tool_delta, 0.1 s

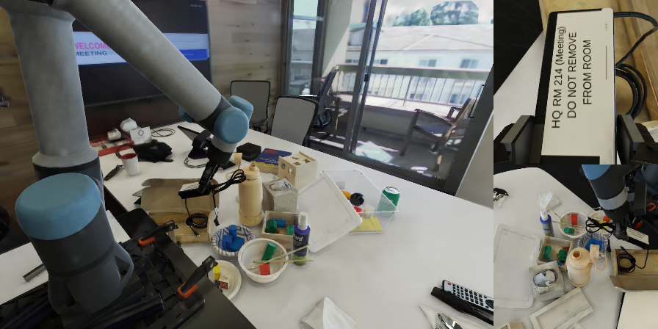R -147 408 683, -45 89 4, 16 4 99, 45. Camera 645, -1 44 90, 100 2 0

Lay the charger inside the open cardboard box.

R525506589503501500487
